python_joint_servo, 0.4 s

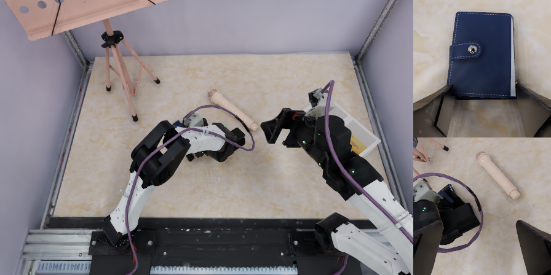R joints 29 46 44 -16 5 28, 271 -156 257, 87 39 -32, 23 -87 -43, 91. L joints -50 130 86 -60 -64 -105, 349 111 19, 61 66 -44, 73 -68 0, 75. Camera -158 15 962, 48 3 -87, 1 -100 -3
right.servo_j([0.505, 0.796, 0.767, -0.286, 0.094, 0.485])
right.gripper.move(0.091)
left.servo_j([-0.867, 2.265, 1.499, -1.043, -1.116, -1.840])
left.gripper.move(0.075)

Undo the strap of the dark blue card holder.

left.servo_j([-0.878, 2.173, 1.412, -0.926, -1.120, -1.701])
left.gripper.move(0.062)
